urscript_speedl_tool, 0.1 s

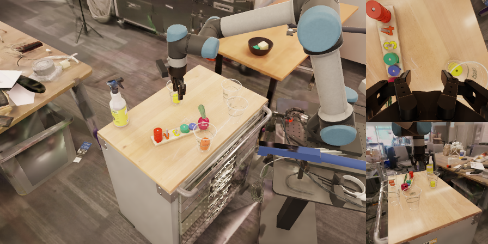R -21 825 999, 0 100 0, -34 0 94, 56. Camera 964, 0 71 70, 100 0 0

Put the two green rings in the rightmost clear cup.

speedl(in_tool([-0.007, -0.284, 0.077, 0.00, 0.00, 0.25]), a=5)
rq_move(86)
